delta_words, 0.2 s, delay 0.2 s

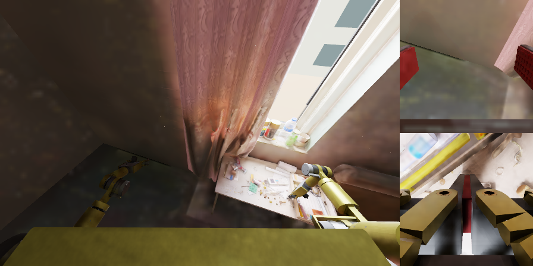R 650 951 330, 0 100 1, -79 1 -62, 0. L -406 785 518, 2 65 76, 100 -2 0, 83. Base. Camera 973, 1 70 71, 100 -1 0

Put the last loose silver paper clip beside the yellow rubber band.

R down 4 L right 0 tipaway 0 B500500500
